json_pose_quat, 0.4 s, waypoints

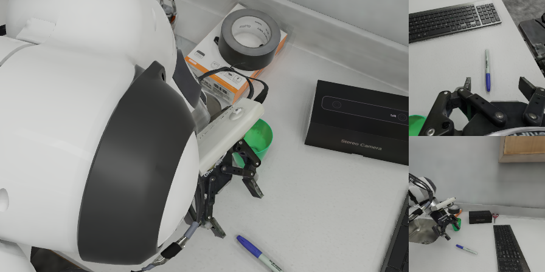R 410 -40 96, -16 -66 -74, -97 23 0, 83. Camera 45 -176 916, 48 26 -84, 48 -88 0
{"arm": {"position": [0.410, -0.040, 0.096], "rotation": [0.284, 0.578, -0.731, 0.225], "gripper": 0.083}}

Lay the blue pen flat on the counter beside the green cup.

{"arm": {"position": [0.411, -0.041, 0.095], "rotation": [0.284, 0.577, -0.732, 0.224], "gripper": 0.082}}
